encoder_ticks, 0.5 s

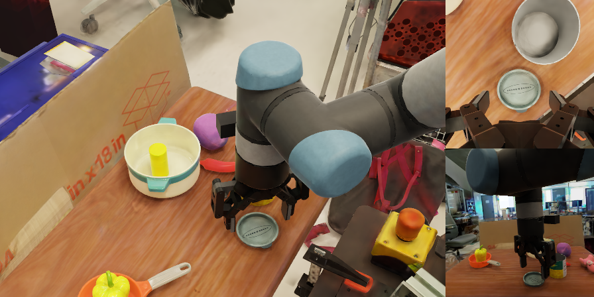R joints -209 -75 129 -144 -90 13, 447 -95 37, -1 1 -100, -67 -74 0, 79. Camera 205 379 730, 38 -59 -72, -84 -54 0
-332,1200,3519,406,1025,2193,79

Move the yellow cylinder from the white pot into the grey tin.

-331,1141,3496,485,1025,2194,79
